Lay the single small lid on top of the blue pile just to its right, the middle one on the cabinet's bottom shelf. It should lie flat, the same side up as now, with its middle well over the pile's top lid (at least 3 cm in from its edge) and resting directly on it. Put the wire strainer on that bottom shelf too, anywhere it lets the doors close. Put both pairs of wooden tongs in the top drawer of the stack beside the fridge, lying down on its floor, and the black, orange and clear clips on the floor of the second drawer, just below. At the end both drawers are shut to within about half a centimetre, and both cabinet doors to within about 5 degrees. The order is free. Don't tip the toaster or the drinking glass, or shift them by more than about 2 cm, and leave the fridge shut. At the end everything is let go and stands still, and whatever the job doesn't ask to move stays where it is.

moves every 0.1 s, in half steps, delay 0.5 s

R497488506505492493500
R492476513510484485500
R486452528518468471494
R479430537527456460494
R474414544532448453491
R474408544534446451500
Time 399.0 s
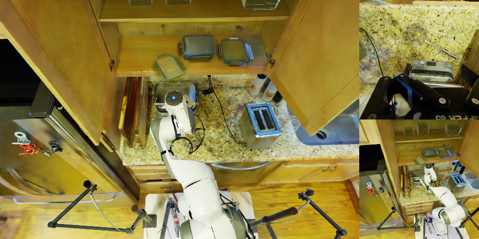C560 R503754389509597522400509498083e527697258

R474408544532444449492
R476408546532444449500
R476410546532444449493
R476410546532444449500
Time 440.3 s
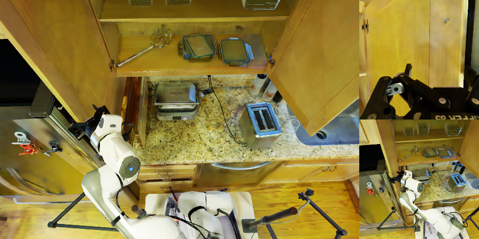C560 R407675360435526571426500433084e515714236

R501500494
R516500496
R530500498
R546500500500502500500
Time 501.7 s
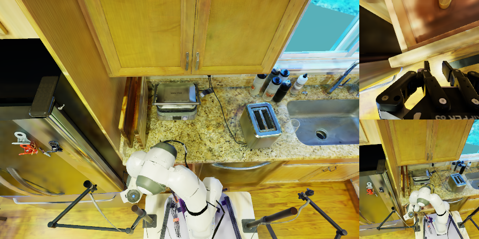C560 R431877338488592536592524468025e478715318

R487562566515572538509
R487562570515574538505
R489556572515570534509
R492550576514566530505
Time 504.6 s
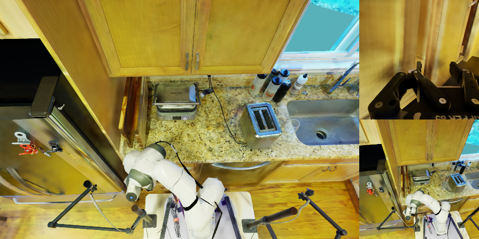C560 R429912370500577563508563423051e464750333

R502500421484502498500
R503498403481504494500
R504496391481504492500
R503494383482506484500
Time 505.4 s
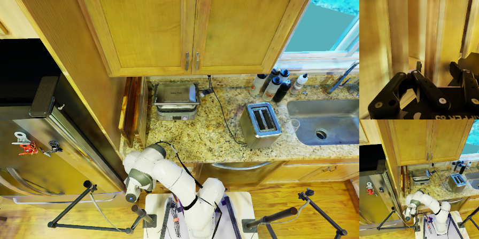C560 R428914366501579562502562421051e463753334

R490490376479506464500
R488490383468502472500
R490490392461500477500
R492488412461500483500
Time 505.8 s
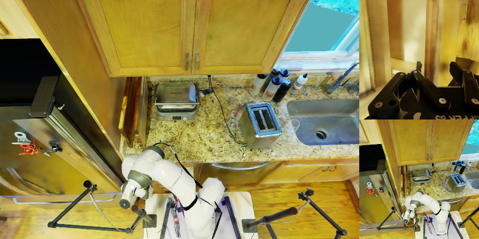C560 R429914352513581557503557418051e462753331

R494488426462500487500
R494482452468498490500
R494478471473496494500
R492462489475492495500
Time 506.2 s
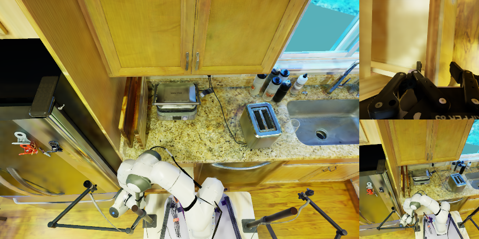C560 R429914335528582550509550414051e459755328

R490446499473488497500
R491428509473486497505
R496410519475484497505
R504390518482484500505
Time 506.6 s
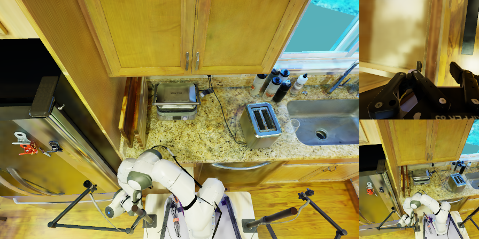C560 R429913327533586539512538408051e461755330

R510374511486484502500
R515364504490482503500
R518358502493482505500
R520388501494486503500
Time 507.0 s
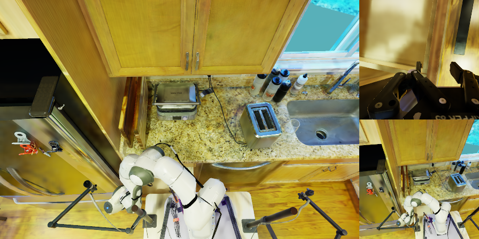C560 R427911327532589533517529406054e463753334

R524418501496490501500
R524446501496494499500
R522462497494496497500
R518468498494498497500
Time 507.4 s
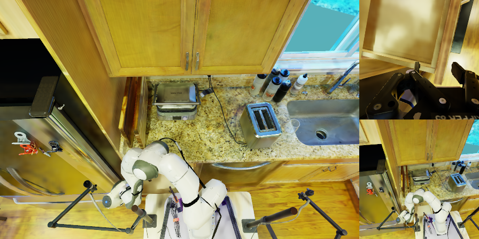C560 R425899330528591530522524406057e469743337

R514470500494498499500
R510470503
R506476503
R504484501
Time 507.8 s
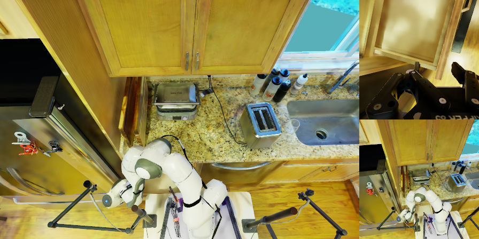C560 R425891330526592531526525407057e473734336

R502494500
hold
R498506498
R496506499
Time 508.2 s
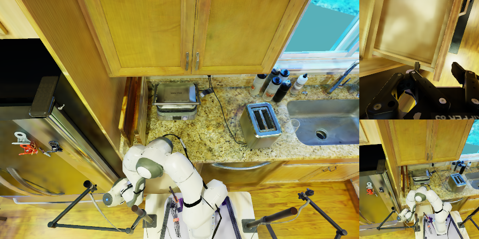C560 R427888330526592529526522406057e474732336

R496506499
R496506501
R496506501
R496506501
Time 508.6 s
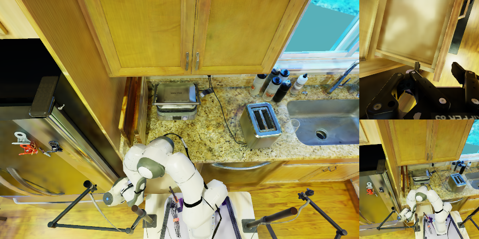C560 R428886330526592529527522406057e475730335

R496506501
R496506501
R496506501
R496506501
R498504500
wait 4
R517484504504512503500
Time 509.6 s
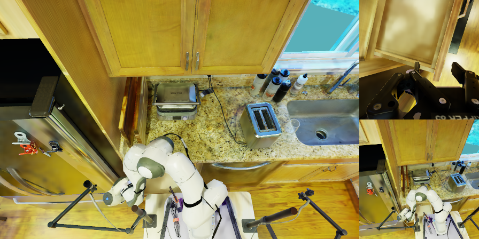C560 R428887330526592529527522406057e475730335

R531470508507524507500
R559438516510544517494
R582408525513560522494
R583366545516564526495
R575336561518562526500
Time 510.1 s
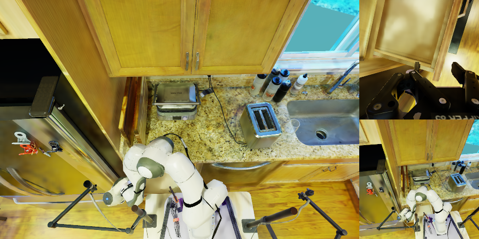C560 R427887330526592528526521406057e475730336

R556310575520556526500
R545298581521552523500
R541294583521548521500
R541296583521544519500
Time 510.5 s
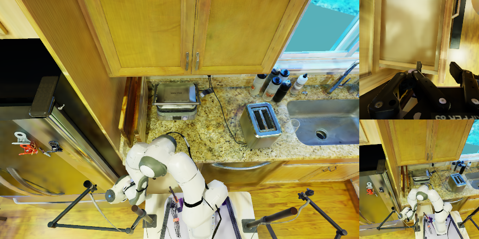C560 R432882332525593526505526403051e480724335

R544302585521540519500
R544306587520540517500
R546310587520540517500
R546314585520540515500
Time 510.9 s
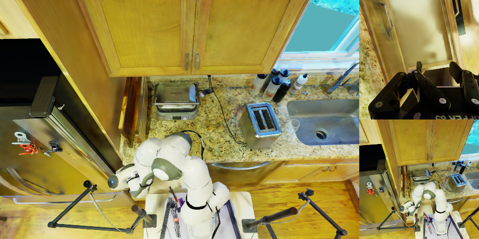C560 R435855345520595525469530410050e498704323

R548316584518542512500
R546318585516544512500
R533320568516540512500
R525324553516536512500
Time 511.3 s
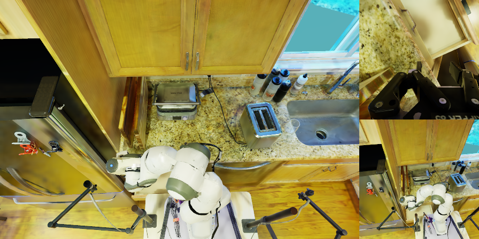C560 R435829357515595527448531421050e511693306

R511330511518524514500
R501334476520516515500
R492336437524508517500
R486338407528502516500
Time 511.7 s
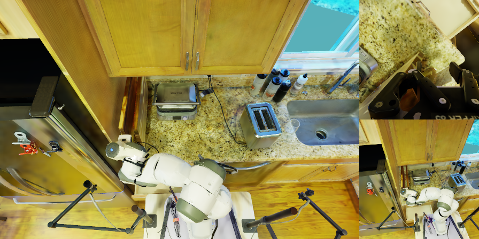C560 R437802371510594534429530437050e520690288

R481340391530500516500
R481342388532500516500
R481346390533500518500
R480350394533500518500
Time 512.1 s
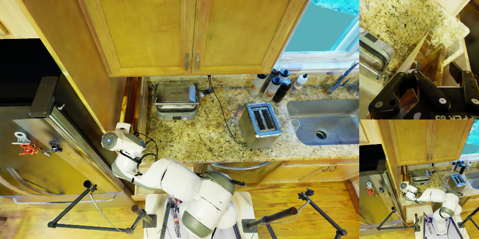C560 R434775375503591542419527448050e526691277

R480352398531500518500
R477354400531500518500
R473354403529500518500
R471354405529502518500
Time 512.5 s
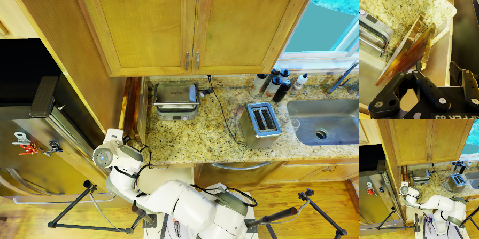C560 R427749360490582556418525448050e535696261

R464362410529504518500
R457368417529508518500
R436394432527522523500
R416416447526534525500
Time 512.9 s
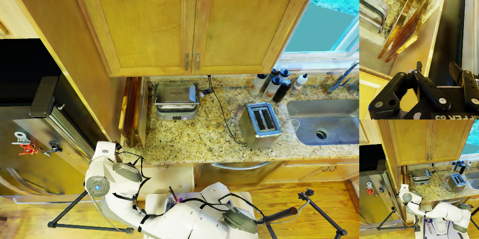C560 R420723344476569568418524448050e542702250

R388450462524546531500
R369470473521556536500
R381484488516554532500
R401488497514550526500
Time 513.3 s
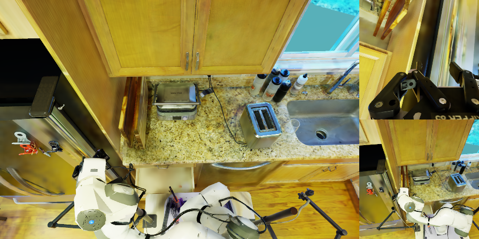C560 R412700326464555576417519447050e542706244

R444488507510536517500
R477490511507526509500
R502494512503518504500
R510500513500514500500
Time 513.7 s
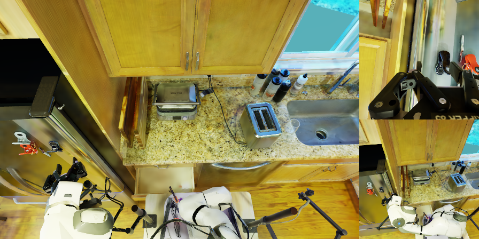C560 R395692316468541586408508462050e526710239

R510506515500512500500
R509510519500512498500
R505510520502510498500
R500506514502506498500
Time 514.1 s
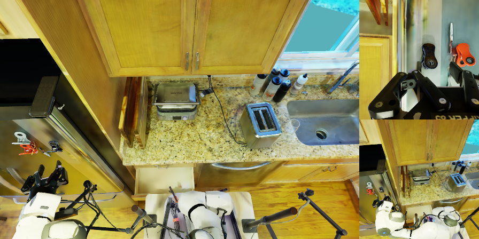C560 R384690314476534591403500475050e510714238

R499502506
R502498500
R501496496
R501498496
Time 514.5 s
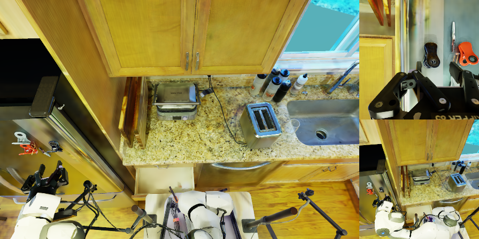C560 R385690315479534592402499478050e509714238

hold
hold
hold
R495512523500500498500
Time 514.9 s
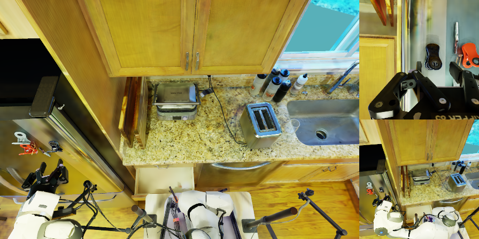C560 R385691316482534592402500480050e507714238

R490522544499500496500
R484530561
R479532571499498494500
R475528568501496496500
R476524562500494498500
R477518552500492498500
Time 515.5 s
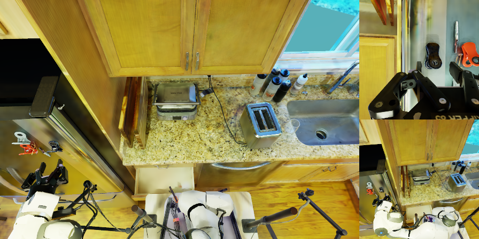C560 R385691317482534592402501481050e507714239

R480516545500492498500
R482512531500492498500
R485508520500492500500
R483506512500492500460
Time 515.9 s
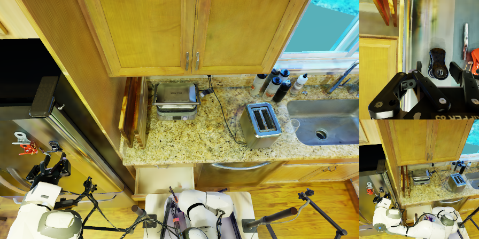C560 R384695325485534593401503484050e504714240

R485504510500492500460
R487504510500492500460
R492504513500494500462
R498504516498492498471
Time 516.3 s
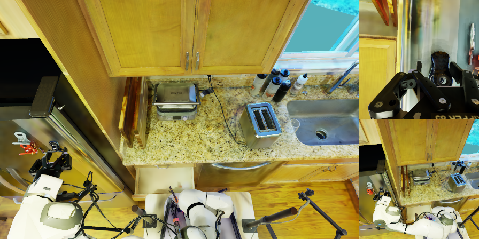C560 R383697331486534593401503484050e503714241

R498504516498486498471
R500504516498470498471
R500504516498458498490
R509504493498460498490
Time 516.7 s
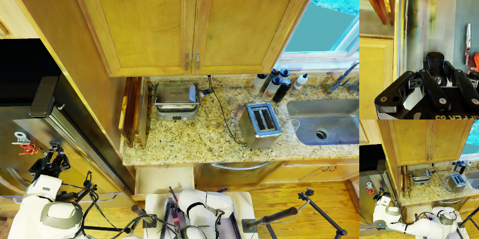C560 R381697330484533593402503482030e503714241

R520506471499466496490
R534508449499474494490
R543508428499478492490
R567518430495480476490
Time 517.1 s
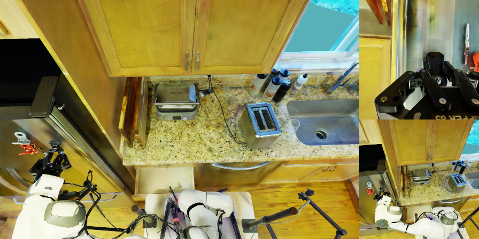C560 R381697330478533592403502476030e506713240

R594524449493480463490
R624538473489480447490
R639548485483480436490
R624548490482480440490
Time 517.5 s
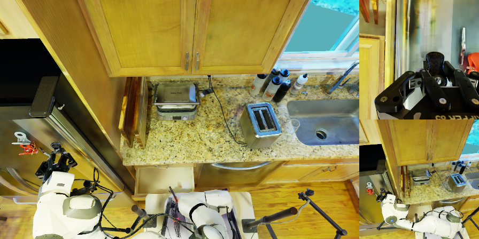C560 R384697327465535587407503462029e517709240

R599546489483482448490
R559536490485486466490
R531526490489490481490
R515518490490492489490
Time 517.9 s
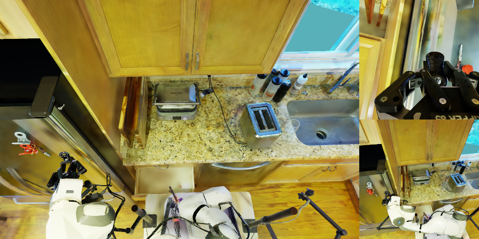C560 R397700320465543583413518454029e531708240

R511512489491494493490
R509508489491496495490
R509506489492496497490
R507504489494496499490
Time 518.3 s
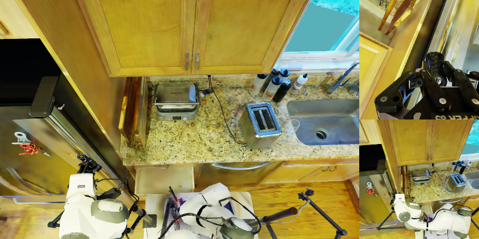C560 R410705320472554579422535448029e541706244

R505500491
R505500495
hold
hold
